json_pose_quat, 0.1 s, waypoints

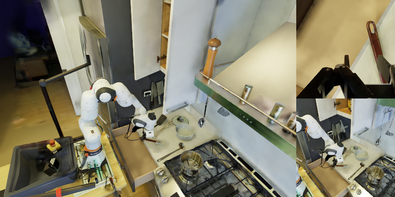R 422 -26 68, -9 25 -96, 86 51 6, 51. Camera -19 -980 1290, 36 72 -59, 89 -45 0
{"arm": {"position": [0.422, -0.026, 0.068], "rotation": [0.101, -0.489, -0.862, -0.090], "gripper": 0.051}}

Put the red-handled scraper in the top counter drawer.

{"arm": {"position": [0.471, -0.029, 0.073], "rotation": [0.091, -0.417, -0.903, -0.048], "gripper": 0.050}}
